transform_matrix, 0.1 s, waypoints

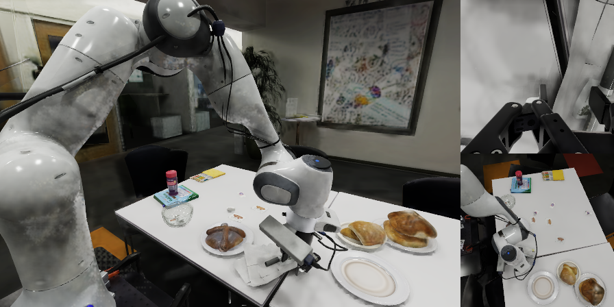R 442 -289 20, 8 15 -99, 34 93 16, 50. Camera -99 -463 534, 78 55 -29, 57 -82 -3
matrix: -0.938 0.337 0.078 0.442 0.345 0.927 0.145 -0.289 -0.023 0.163 -0.986 0.020; gripper: 0.050

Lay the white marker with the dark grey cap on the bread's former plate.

matrix: -0.897 0.440 0.029 0.436 0.441 0.896 0.056 -0.253 -0.002 0.063 -0.998 0.049; gripper: 0.030
